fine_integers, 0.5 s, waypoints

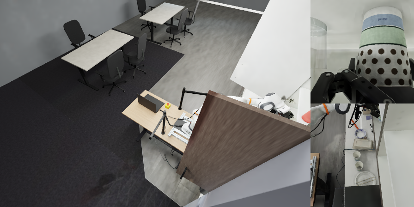R 750 191 739, 85 -11 -51, 13 99 -1, 82. Camera 152 -1082 1880, -37 50 -78, 81 59 0
75043,19064,73935,1270,21000,-849,8164

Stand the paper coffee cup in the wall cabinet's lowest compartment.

74853,18778,73506,1433,20902,-849,8116
